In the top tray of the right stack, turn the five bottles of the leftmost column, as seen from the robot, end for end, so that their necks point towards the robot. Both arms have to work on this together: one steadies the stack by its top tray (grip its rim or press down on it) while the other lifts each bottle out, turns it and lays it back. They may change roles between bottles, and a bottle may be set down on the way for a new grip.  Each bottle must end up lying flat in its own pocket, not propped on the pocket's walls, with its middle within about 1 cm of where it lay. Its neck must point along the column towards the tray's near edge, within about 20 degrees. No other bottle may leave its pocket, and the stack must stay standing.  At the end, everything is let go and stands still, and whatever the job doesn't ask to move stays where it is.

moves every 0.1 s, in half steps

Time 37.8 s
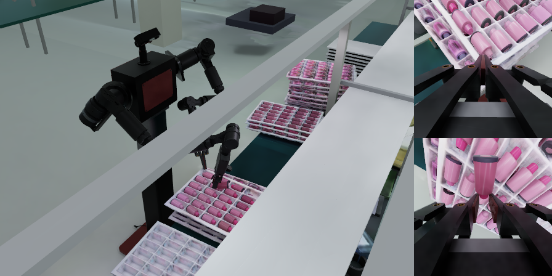C535 R510804583479596515487513402020e455743568 L501815627522578441406500465000e536770732

R440502505494580532500
R447506504494566528500
R465508504493544519500
R479506501497526512500
R491502500497512505500
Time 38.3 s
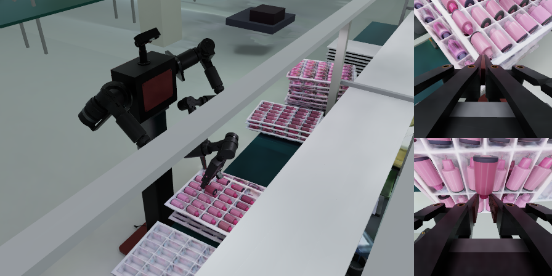C535 R500806584468592523443501418020e454747570 L501815627522578441406500465000e536770732

hold
hold
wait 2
R491506500
R484512501
R485516504
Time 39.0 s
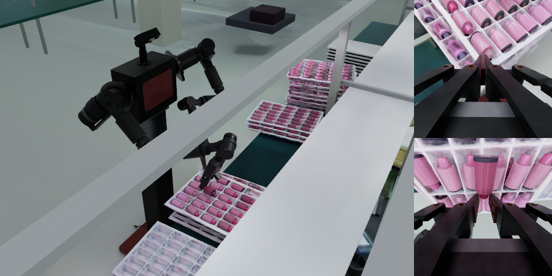C535 R498807584468592522442500418020e452749570 L501815627522578441406500465000e536770732

R488518503
R495516502
R497514501
R500510500
R500506500
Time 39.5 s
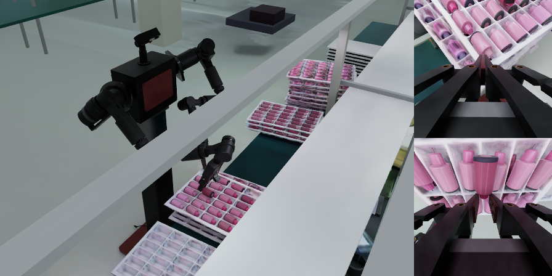C535 R496810584468592523442500419020e450752570 L501815627522578441406500465000e536770732

R500502500500502500530
R502500501500502500530
R500500500500500500523
R500500500500500500506
hold
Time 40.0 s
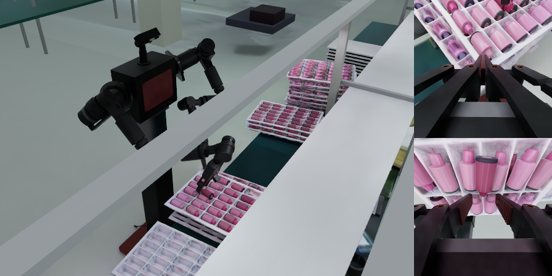C535 R496810584468592523442500419049e450753570 L501815627522578441406500465000e536770732

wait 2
R500496500
R501494498
R504492497493500490500
R506492496487500481500
R513498491479500470500
R515504487473502463500
R524504482469502459500e442552488
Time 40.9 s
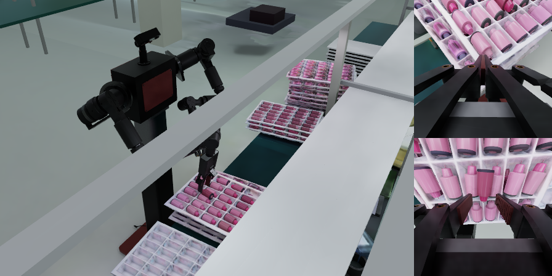C535 R500809582492599507440500420049e441762569 L501815627522578441406500465000e536770732

R532504475466500455500e440546483
R526502477469498461500
R517502483474500466500
R509504491482502476500
R502506496489500486500
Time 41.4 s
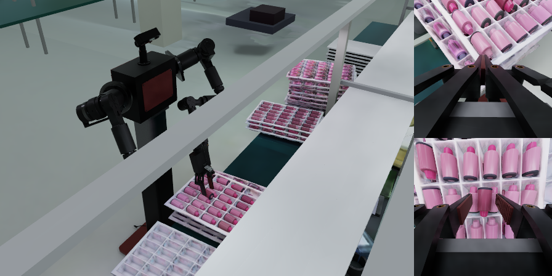C535 R505810578522596484439500421049e429771567 L501815627522578441406500465000e536770732

R501504498494500495500
Re500496491
Re501496489
hold
hold
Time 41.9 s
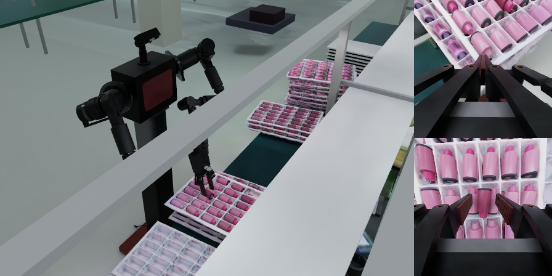C535 R505811577523596482439500421049e427772566 L501815627522578441406500465000e536770732

hold
R500506500500502500495
R499514497500504500495
R499514497500506500495
R498510499500504500493
R500504500500502500495
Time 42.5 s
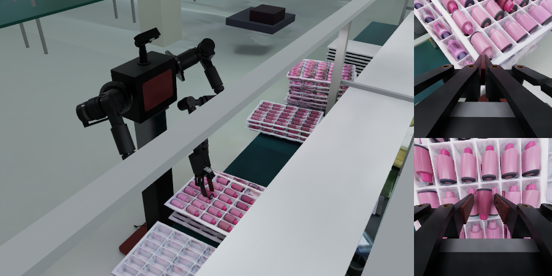C535 R505813577523596481437500423042e427772566 L501815627522578441406500465000e536770732

R500502500500500500491e501496489
R500500500500500500491e501494489
R501500498500500500491
R500500500500500500491
R500500500500500500495
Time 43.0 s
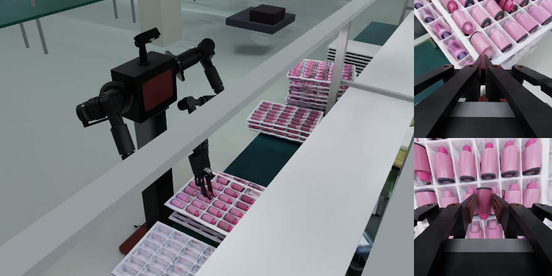C535 R505813577522596481436500423031e427772565 L501815627522578441406500465000e536770732

R500500500500500500495
R500500500500500500495
R500500500500500500506
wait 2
R500494500
R500486500
R502472501
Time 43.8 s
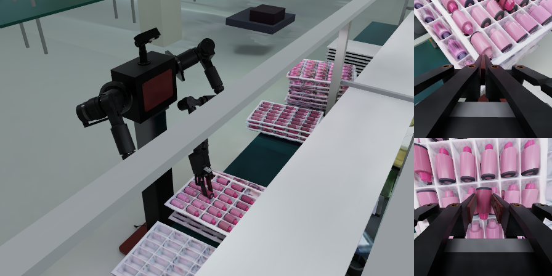C535 R505812577522596481436499423031e428771565 L501815627522578441406500465000e536770732

R504460500
R526464501
R546470502500498500500e541466493
R578484503500494500500e551458500
R605492503500492500500
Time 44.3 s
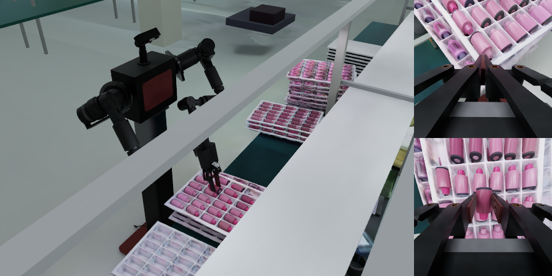C535 R514805577522596482438500422031e437764565 L501815627522578441406500465000e536770732

R619496505500492500500
R625498508501492498500
R626498508501492498500
R626498508500494500500
R611502508501494503500
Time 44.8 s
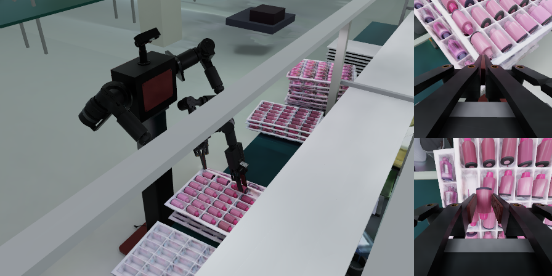C535 R547805578524596483443500418031e454748574 L501815627522578441406500465000e536770732

R598500508500494500500
R567502507
R540504505502498501500
R518500504
hold
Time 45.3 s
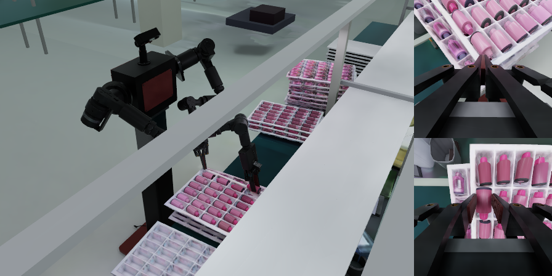C535 R562806579524596485446500416031e463734582 L501815627522578441406500465000e536770732

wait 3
R500504500
R501510498
R502520496
R504526497
R502528501
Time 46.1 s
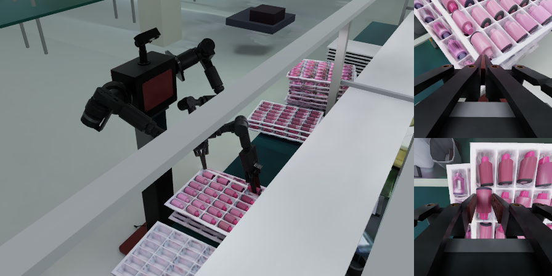C535 R564809579525596485446501416031e463735582 L501815627522578441406500465000e536770732

R499528502
R498520499
R498514499
R500510500
R500508500
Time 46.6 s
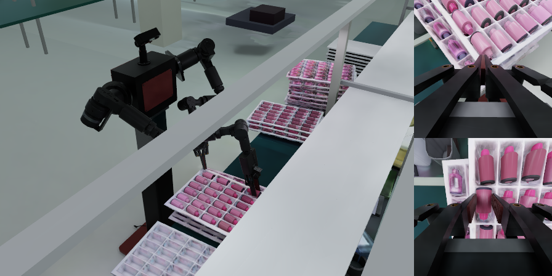C535 R564813579525596485446501416031e462736583 L501815627522578441406500465000e536770732

R500504500498500499514
R500500500498500499508
R498502499500500500505
hold
hold
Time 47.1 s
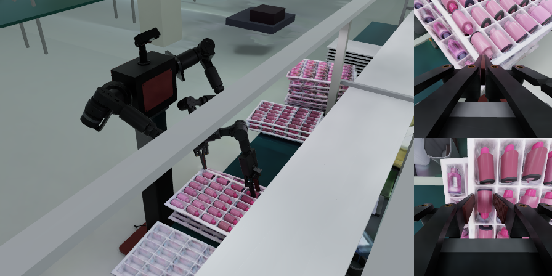C535 R563814579525596484447500415039e462737583 L501815627522578441406500465000e536770732

hold
R500492500
R500486500
R500474500
R500464500
R510468493499500497500
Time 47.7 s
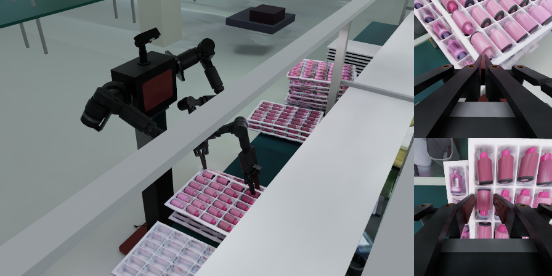C535 R563809579524596484447500415039e462736582 L501815627522578441406500465000e536770732

R517478488497500492500
R537490473493500481500
R557498458489502473500
R562508452488502468500
R563514450487502467500
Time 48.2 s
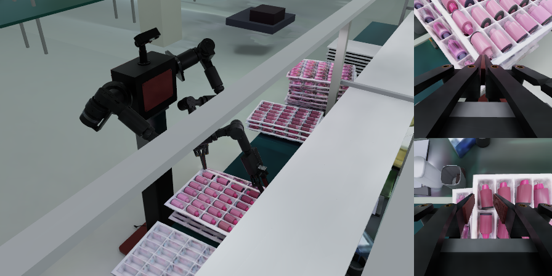C535 R576806571545586477446506416039e458742579 L501815627522578441406500465000e536770732

R546512464489502477500
R524512478494500489500
R511504490498500495500
R502502496
hold
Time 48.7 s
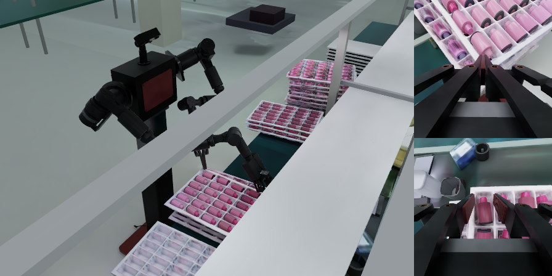C535 R581809566552581473446507416039e456746577 L501815627522578441406500465000e536770732

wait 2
R506504496499494502484
R513508495496488505484
R514514493497492505490
R511518494
R506518496
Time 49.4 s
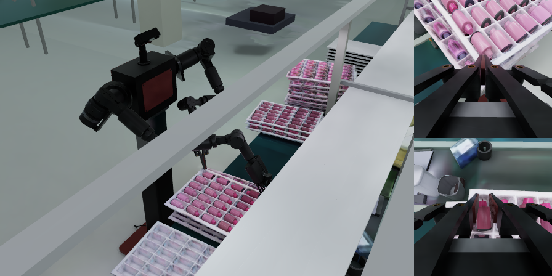C535 R584811565551582474450504413020e458743578 L501815627522578441406500465000e536770732

R502518501
R501520503
R501518503
R500512500
R500508500
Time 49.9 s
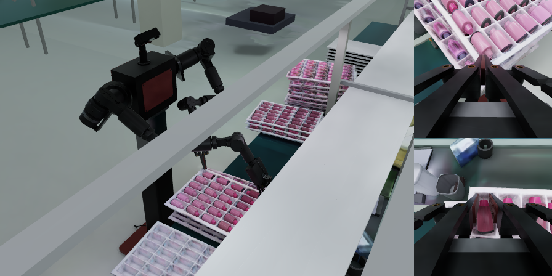C535 R585814565551582474451504413021e458743579 L501815627522578441406500465000e536770732

R500506500500498500494
R500502500500498500494
R500500500500500500494
R499500502500500500505
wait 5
R500494500
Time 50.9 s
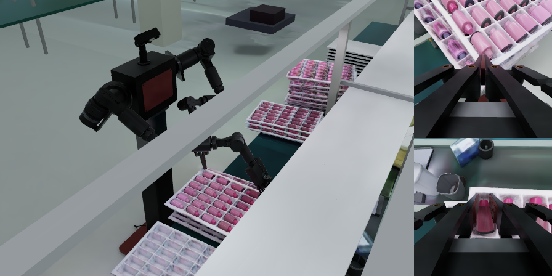C535 R585815565552582475451504413020e458743579 L501815627522578441406500465000e536770732

R500488500
R500470500
R501454498
R499450497
R500450500499498502500
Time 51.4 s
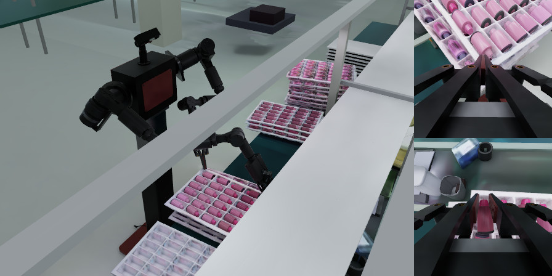C535 R584807565551583475451503413020e458742577 L501815627522578441406500465000e536770732

R481466502492482512500
R464478505487470523500
R438490511483446536500
R415498516480426548500
R402498516483416550500
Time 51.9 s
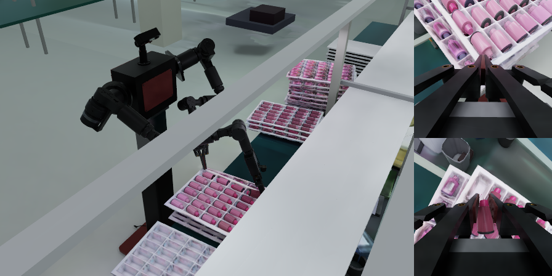C535 R568804569533593483504481402020e460735572 L501815627522578441406500465000e536770732

R396498520490406550500
R390500519498404546500
R386500522504404544500
R383498529512400536500
R376498533520400534500
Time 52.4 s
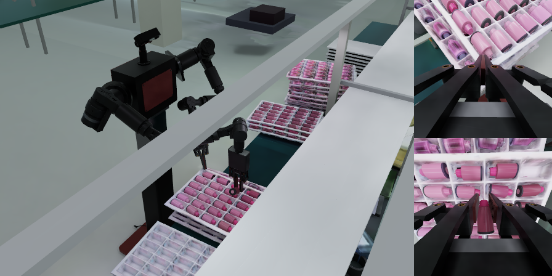C535 R538803576501600502588500452020e459729564 L501815627522578441406500465000e536770732

R379496532528398526500
R382496526534402522500
R386498522541404517500
R390498522550404512500
R404510517548420507500
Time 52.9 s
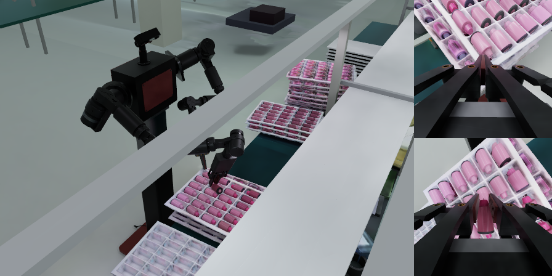C535 R508803584472593526587512549020e455731556 L501815627522578441406500465000e536770732

R415520516545434503500
R442520510533456500500
R465514504520476500500
R484508501509488500500
R496502500
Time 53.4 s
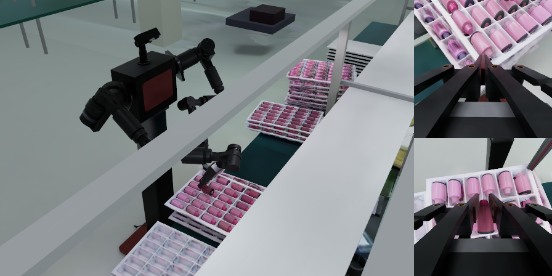C535 R496807585462586535567499574020e452735554 L501815627522578441406500465000e536770732

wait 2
R498504499
R498510499500502500500
R498514499
R498514499
R500512500
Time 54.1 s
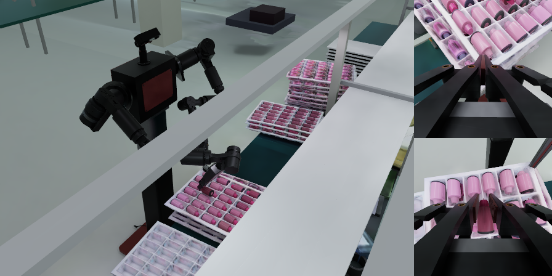C535 R496809585462586536568499573020e451736553 L501815627522578441406500465000e536770732

R500512500
R500508500
R500506500
R500504500500502500531
R500502500500502500531
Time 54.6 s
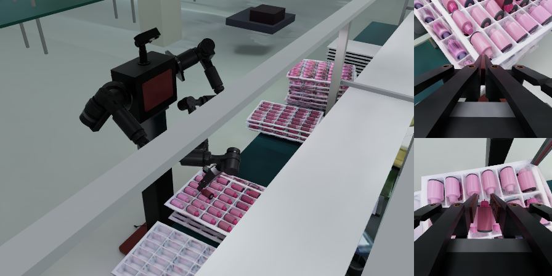C535 R496811585462585536568500573035e451736554 L501815627522578441406500465000e536770732

R500500500500500500523
R500500500500500500506
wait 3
R500496500
R501490498498500499500
R501488498493500492500
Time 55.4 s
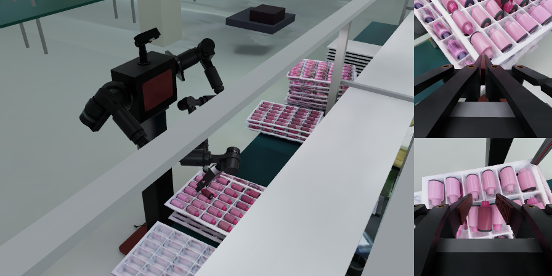C535 R496810585464587535569500572049e450737553 L501815627522578441406500465000e536770732

R503490499487498485500
R503496495478496476500
R503502493472496469500
R508506488468494465500
R513506486465492462500
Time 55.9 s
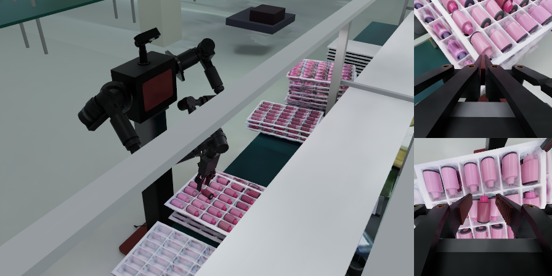C535 R498809584487598512568500574049e440743545 L501815627522578441406500465000e536770732

R518504480463492461500
R525500474463494461500
R523498480466494460500
R516496485466494460500
R506500492470494466500
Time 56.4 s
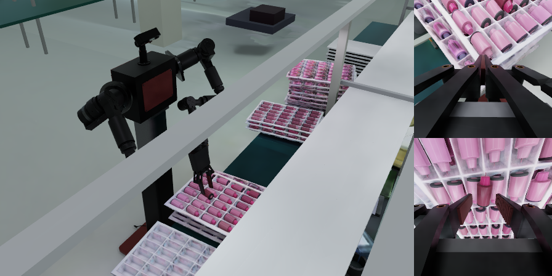C535 R504809578523595481565500576049e433747540 L501815627522578441406500465000e536770732

R504502495473496472500
R501504498483496481500
R501506503490496489500
R500504500494500495500e501492494
Re503488493
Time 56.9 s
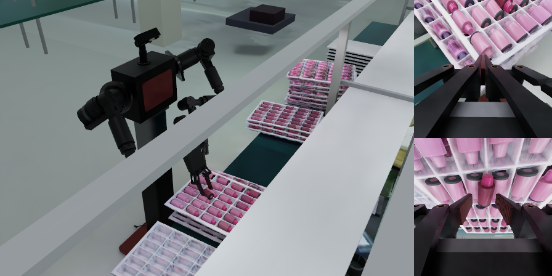C535 R504811577535589470564501577049e430748540 L501815627522578441406500465000e536770732

hold
hold
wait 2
R499508502500506500495
R499514502500514500495
R500514504502514501495
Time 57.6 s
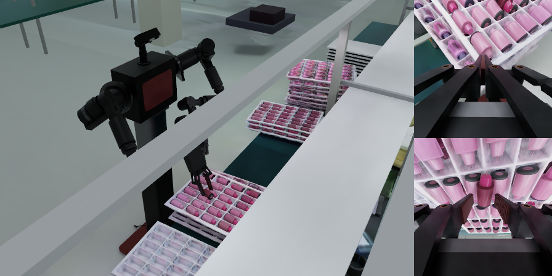C535 R504812578534588468569501573044e432749541 L501815627522578441406500465000e536770732

R501510503500510500493
R499506502500506500495e509490500
R499502502500502500491e507486494
R500500500500498500491
R500500500500500500491
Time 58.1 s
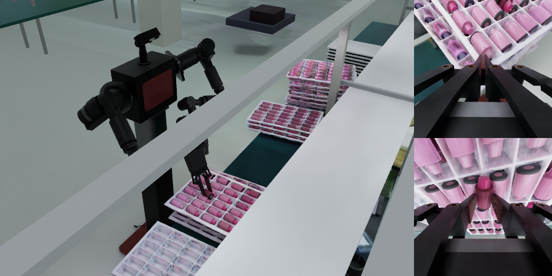C535 R504813578532588466571500570032e433748542 L501815627522578441406500465000e536770732

R501500498500500500491
R500500500500500500495
R500500500500500500495
R500500500500500500495
R500500500500500500506
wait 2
R500494500
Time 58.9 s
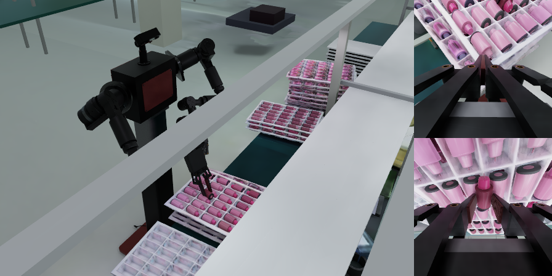C535 R504813578532588466571500570031e434748542 L501815627522578441406500465000e536770732

R500488500
R500472500
R503460499
R521462497e521462492
R536468495499498497500e524458491
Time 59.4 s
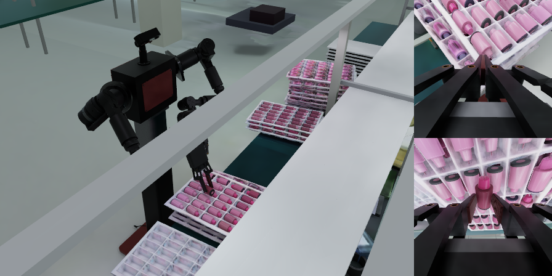C535 R505806578532589467571501570031e436744542 L501815627522578441406500465000e536770732

R565478489499494497500
R588490486499492497500
R605496483500492496500
R613498485500492496500
R617498482498494495500
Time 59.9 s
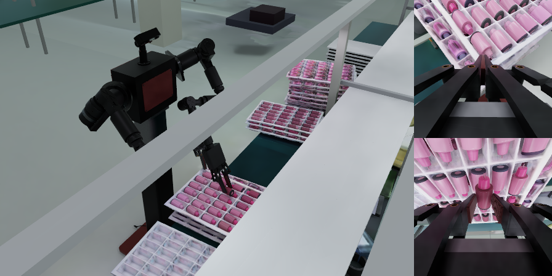C535 R531804574538587468565499576031e443738545 L501815627522578441406500465000e536770732

R618500485498492495500
R619500483500492496500
R619500483500492496500
R616500484500492496500
R615498485500492496500
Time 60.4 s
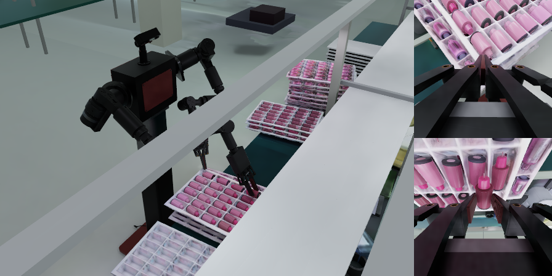C535 R563804569544585471557498582031e453734556 L501815627522578441406500465000e536770732

R601498488502494496500
R586498492501496498500
R558500494
R535500496501500498500
R515500501
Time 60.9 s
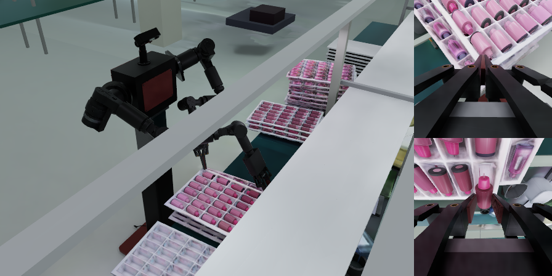C535 R579803567547584473555497584031e460728567 L501815627522578441406500465000e536770732

R504500502
hold
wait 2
R500506500
R500514500
R499522502
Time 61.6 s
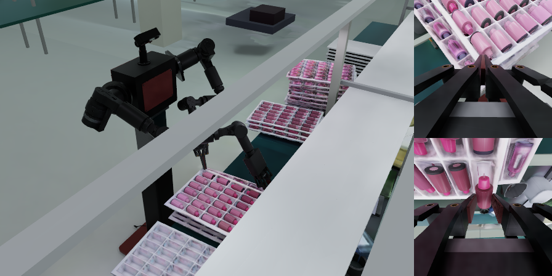C535 R580804567547584473554496584031e460728568 L501815627522578441406500465000e536770732

R499528502
R499528502
R500526500
R500520500
R497516501
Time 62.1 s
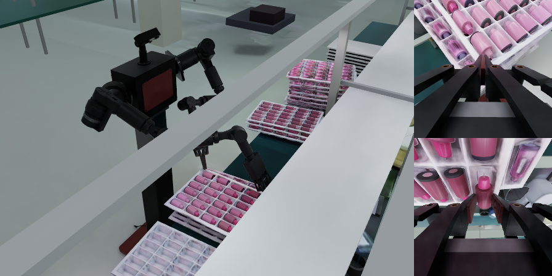C535 R580810567547584473554496584031e460731569 L501815627522578441406500465000e536769732

R499510502
R500506500 Le505494494
R500504500500500500514 Le505492494
R500502500500500500508
R500500500500500500505
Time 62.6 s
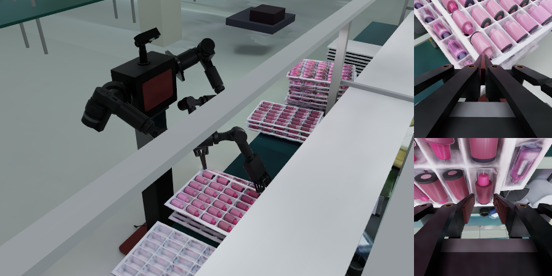C535 R580811568547584473554497584039e460731570 L501815627522578441406500465000e537769732

hold
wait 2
R500492500
R500484500
R500466500 L499500502
R498452499
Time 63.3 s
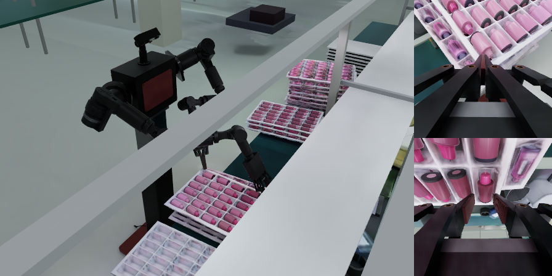C535 R579808567546584472554497584039e459730568 L501815627522578441406500465000e537769731

R485440495500500500520 L499488502
R471436491500500500520 L499478502
R448448480500498500515 L505460509500500500540
R428464475 L507448519500500500540
R424484473 L515448538498500499534
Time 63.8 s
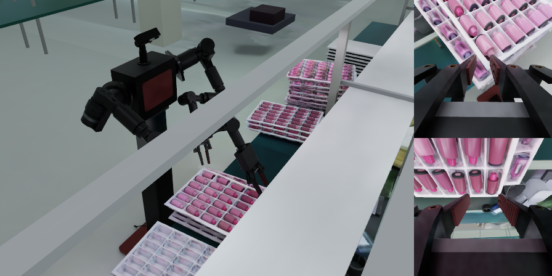C535 R570795565547584473554496584058e455729555 L502809631522579443407500464028e538767730

R427498472 L521452554498500499515
R449500481 L519468544
R468500487 L512480530
R486500493 L507492514
R497500496 L503498504e492510507
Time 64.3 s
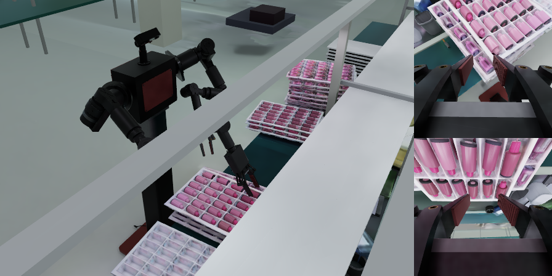C535 R558794561547584473554497584058e447730545 L505801640523579442407501464041e541767734

Le491510505
hold
hold
hold
hold
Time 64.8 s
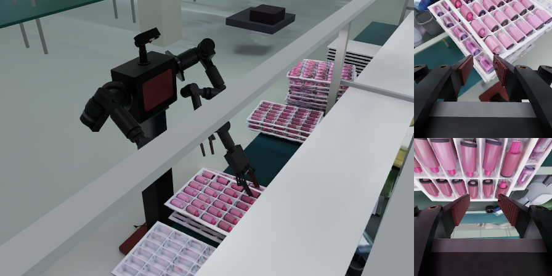C535 R558794561547584473554497584058e447730545 L505801640522579442407501464041e541768735

hold
hold
hold
hold
hold
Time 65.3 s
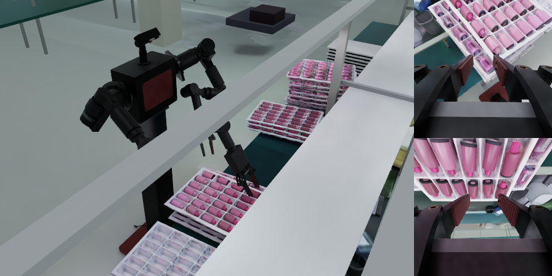C535 R558794561547584473554497584058e447730545 L506801640522579442407501464041e541768735

hold
hold
hold
hold
hold
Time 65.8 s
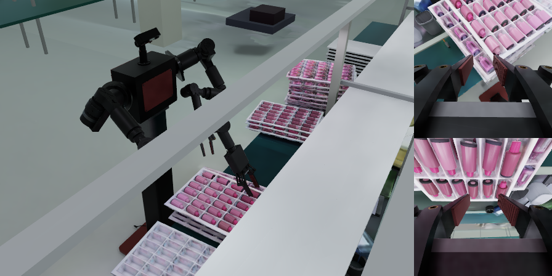C535 R558794561547584473554497584058e447730545 L506801640522579442407501464041e541768735

done
